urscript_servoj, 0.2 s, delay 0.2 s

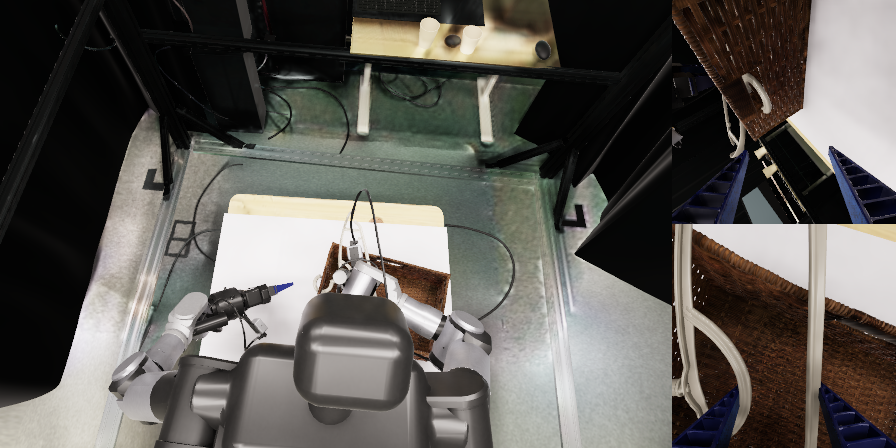R joints -43 -23 57 -93 -17 84 -37, 385 -76 109, 42 -5 -91, 22 -96 15, 66. L joints -6 44 -30 -72 -41 -42 141, 343 160 112, 43 -79 -44, 11 53 -84, 74. Camera -17 3 1400, 41 1 -91, 7 -100 2
servoj([-0.7512, -0.4038, 1.0017, -1.6171, -0.2970, 1.4648, -0.6433]) # right
rq_move(93) # right
servoj([-0.1120, 0.7610, -0.5268, -1.2532, -0.7123, -0.7263, 2.4626]) # left
rq_move(73) # left

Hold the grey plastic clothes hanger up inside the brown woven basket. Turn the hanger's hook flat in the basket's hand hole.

servoj([-0.7040, -0.5157, 0.9744, -1.7094, -0.3404, 1.4404, -0.6778]) # right
rq_move(194) # right
servoj([-0.0931, 0.7291, -0.4671, -1.2532, -0.7922, -0.7522, 2.4220]) # left
rq_move(55) # left
